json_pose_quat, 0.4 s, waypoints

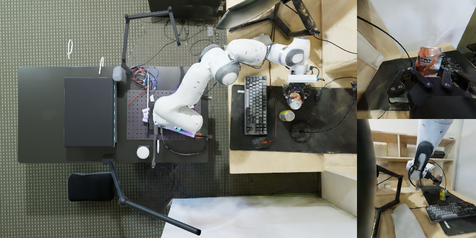R 636 75 223, 7 -89 -44, -97 4 -23, 71. Camera 4 -25 1945, 0 0 -100, 100 1 0
{"arm": {"position": [0.636, 0.075, 0.223], "rotation": [0.306, 0.542, -0.653, 0.431], "gripper": 0.071}}

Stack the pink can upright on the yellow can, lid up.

{"arm": {"position": [0.646, 0.000, 0.202], "rotation": [0.389, 0.588, -0.474, 0.528]}}
